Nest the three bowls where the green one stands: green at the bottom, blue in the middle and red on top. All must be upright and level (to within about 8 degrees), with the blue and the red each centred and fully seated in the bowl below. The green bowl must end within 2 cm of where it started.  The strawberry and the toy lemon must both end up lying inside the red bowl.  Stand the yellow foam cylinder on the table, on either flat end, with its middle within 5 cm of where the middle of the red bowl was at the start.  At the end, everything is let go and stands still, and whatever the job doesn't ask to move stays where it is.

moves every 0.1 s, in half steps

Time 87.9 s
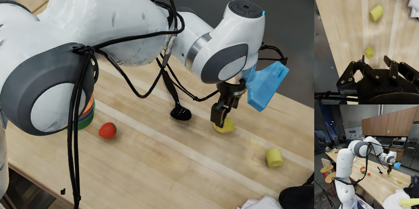C552 R546706397503600499444501417073e458588333

R506490529501490508500
R498486526501492508500
R497486524503494506500
R495488522503494506500
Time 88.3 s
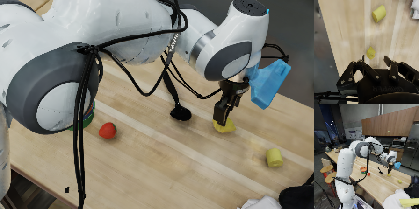C552 R546705398502600499446500416073e459589334

R497492520501496506500
R498496514
R499500508
hold
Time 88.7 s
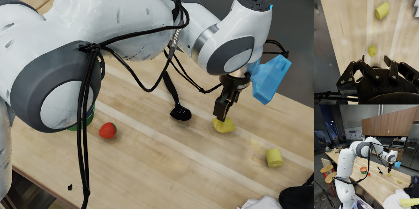C552 R546704401499600500447500415073e459590335

hold
R501500496
R501498496
R501496496
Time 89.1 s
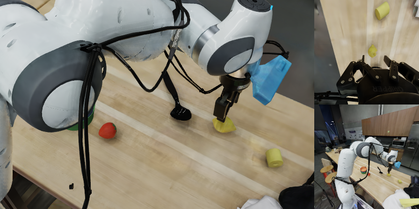C552 R546704401499600499447499415073e459590335

hold
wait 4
R498518500
R498540498
R496566497
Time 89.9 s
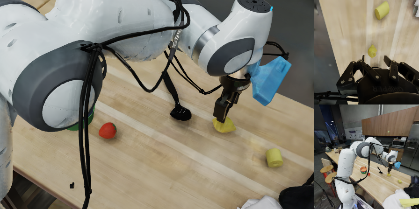C552 R546706400499600499447499415073e460590336

R498586498
R502584500
R504574503
R503556506
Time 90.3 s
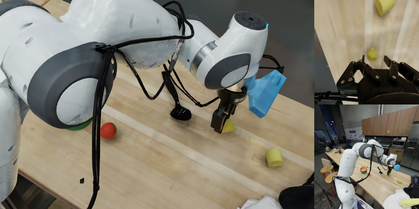C552 R545716399498600498447497415073e462593339

R503542506
R503528506505500497500
R501520508505498497500
R501514506505498497500
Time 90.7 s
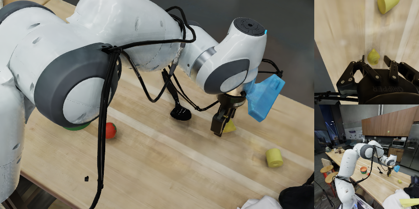C552 R546720399498600498447497415073e464595340

R499512506
R499512506
R499512506
R497512504
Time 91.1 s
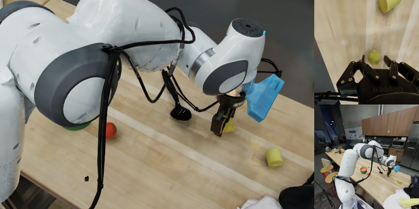C552 R546720400499600499447499415073e464595340

R500508502
R500504500
hold
R502498498
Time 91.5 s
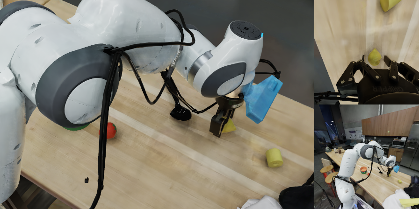C552 R545721400500600500447500415073e464595340

hold
hold
hold
hold
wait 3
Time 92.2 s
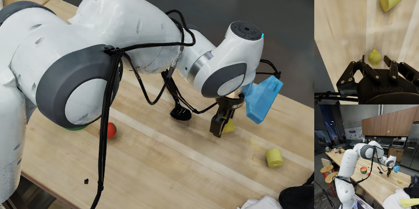C552 R545721400500600500447500415073e464595340

R502498500500500500460
R502498500500500500460
R502496500500500500460
R502496500500500500460
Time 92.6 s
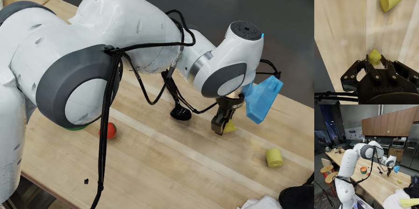C552 R545721400500600500447500415047e464595340

R502476500500500500460
R500456498500500500460
R498428498500500500460
R495404493498500502460
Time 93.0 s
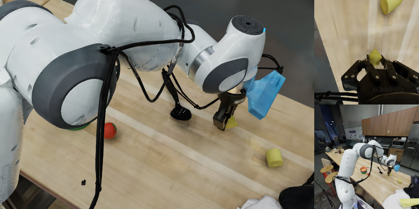C552 R546716402501600501447501415045e463593338

R493408491
R494420487
R494452485
R496478483494502501490
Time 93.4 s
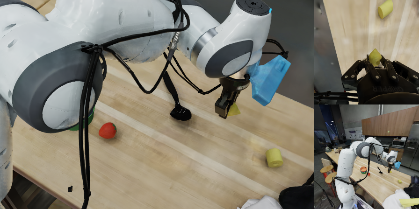C552 R546705402500600503448503415045e459590335

R496496483494502501490
R498502484492502501490
R498502486492502501490
R498502486492502501490
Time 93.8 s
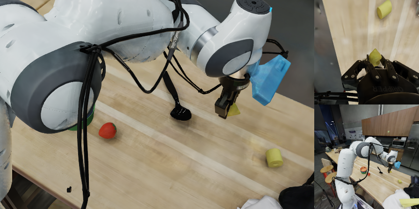C552 R546705401500600502448501415045e459590334

R499500490
R501500492
hold
hold
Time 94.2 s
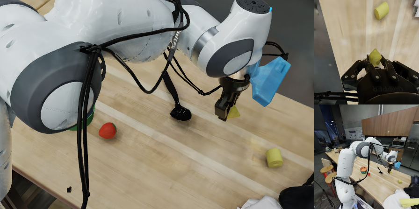C552 R546705400499600500447499415045e459590334

hold
R499498504
hold
hold
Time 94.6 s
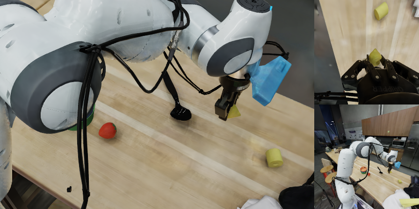C552 R546704400500600499447499415045e459590334

hold
hold
hold
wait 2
R475498503500504500490
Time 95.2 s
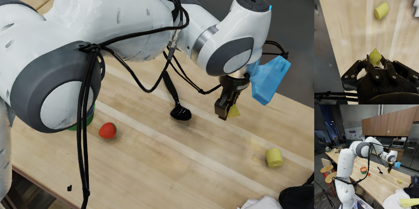C552 R545704400500600499447499415045e459589335

R449492507502508500490
R400484510502516500490
R357474510502522498490
R323464509502528498490
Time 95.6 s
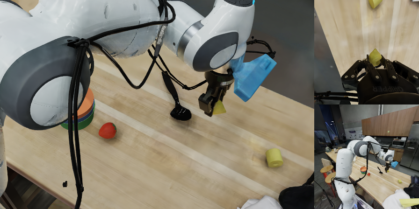C552 R534704403498600498439497420045e454587333

R305458509503530496490
R299458506505530495490
R299462504505530495490
R304468501507532495490
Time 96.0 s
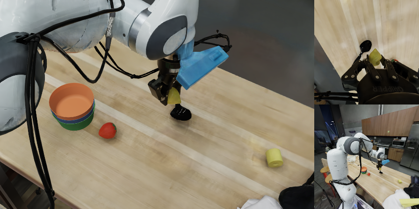C552 R505698408498600497428496431045e442580324

R308474501507532495490
R310480501507534495490
R312484502507534495490
R314490504507534495490
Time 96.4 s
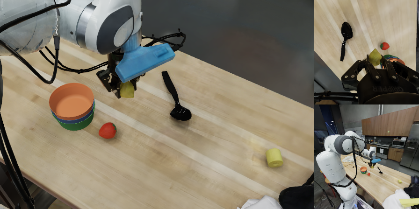C552 R476695410498600496417497444045e432577315

R315494506507534495490
R338506505508532497490
R358516504508530497490
R405542501508522499490
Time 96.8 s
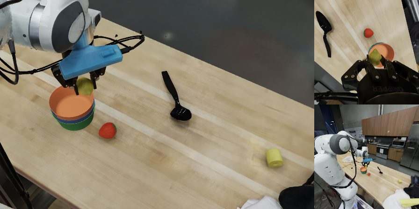C552 R451696412500600497410499457045e426576311

R439564500506514501490
R472576498506508501490
R488580500506504503490
R494572503506502503490
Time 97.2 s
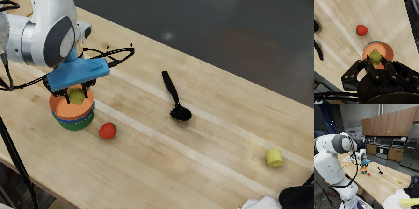C552 R446705411500600498408500460045e426577313

R495560505
R495540505
R497526506
R497514506
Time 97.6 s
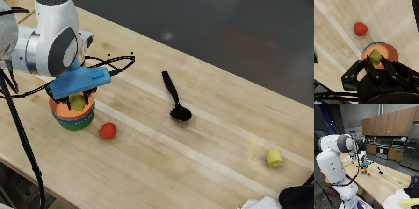C552 R446711411500600498408499460045e428577318

R497508506
R497506504
R497506504
R498506502
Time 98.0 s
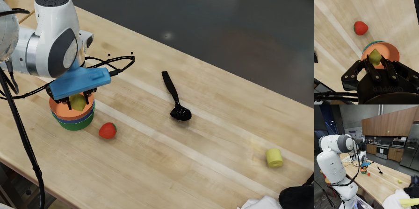C552 R446711412500600499408500460045e428577318

R498504500
hold
hold
hold
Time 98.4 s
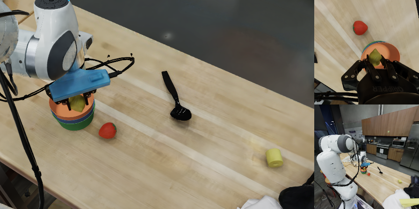C552 R446712412500600500408500461045e428577318

hold
hold
hold
R500498500500500500514
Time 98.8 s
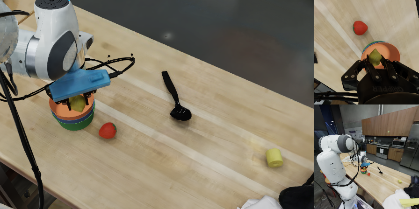C552 R446712412500600500408500461045e428577318

R500498500500500500509
R500474500500500500509
R500448500
R500416500
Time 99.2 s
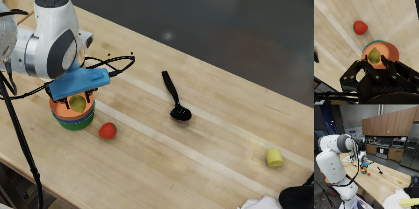C552 R446710412500600501408500462053e427577316

R499390496
R510396485498496500500
R520412475498492500500
R552452449496484499509
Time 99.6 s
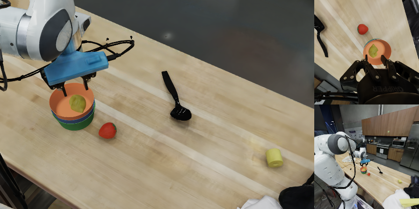C552 R446698412501600501408501461053e424576309

R578484430496480501509
R599514413496476501513
R608530404496474501506
R588528418498476500507
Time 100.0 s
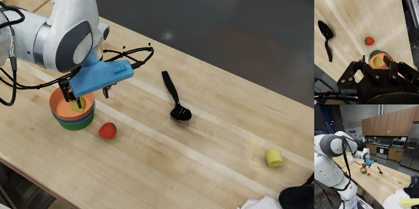C552 R459697403499600500412499453070e424576304

R569520437500480498500
R540508461501484496500
R519500478501488496500
R510494487501492496500
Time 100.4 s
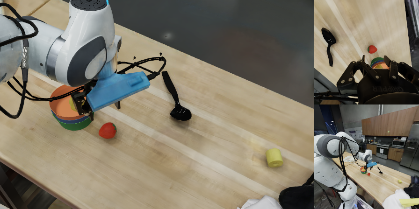C552 R466701396498600500415498448072e425576303

R507494491501494496500
R507494491501494496500
R507494491501494496500
R505494493
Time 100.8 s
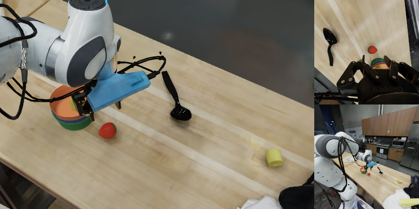C552 R467700396499600499415499447072e425576302

R503496494
hold
hold
R497502504
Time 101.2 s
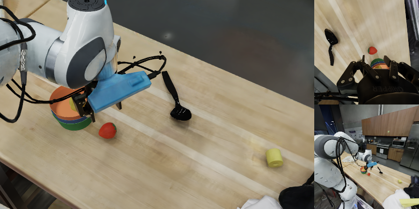C552 R468700395500600500416500446072e424576300

R497502504
hold
hold
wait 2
R500526500
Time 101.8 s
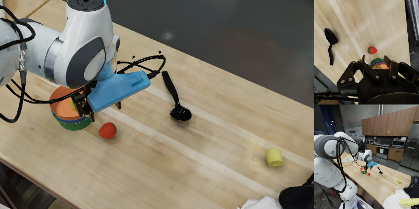C552 R467700395500600500416500445072e424576301

R500550500
R498578498
R496600497
R496596499
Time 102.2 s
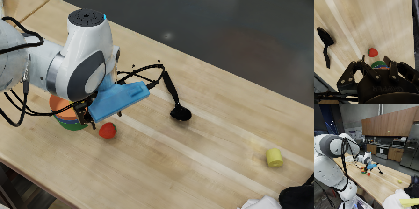C552 R467707394501600501416501446072e426576304

R498584502
R499564504
R501548506
R503532506
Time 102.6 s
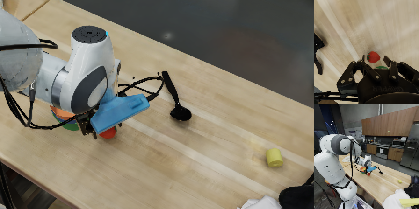C552 R467718394500600500416500445072e430577313

R501522506
R501512504
R501508504
R501504504
